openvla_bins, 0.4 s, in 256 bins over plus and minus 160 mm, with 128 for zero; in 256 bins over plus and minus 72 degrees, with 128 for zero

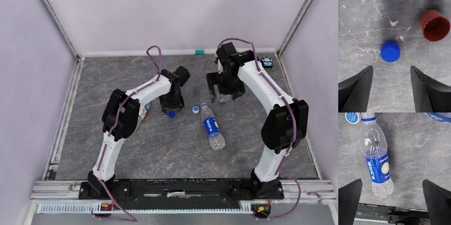R 224 -62 925, -3 27 96, 99 -13 6, 85. L 13 -11 1042, -2 29 96, 98 -19 8, 51. Camera 948, -3 -49 -87

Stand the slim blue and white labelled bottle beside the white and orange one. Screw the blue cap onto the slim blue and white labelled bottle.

114 186 141 119 126 120 254 128 128 128 128 128 128 152
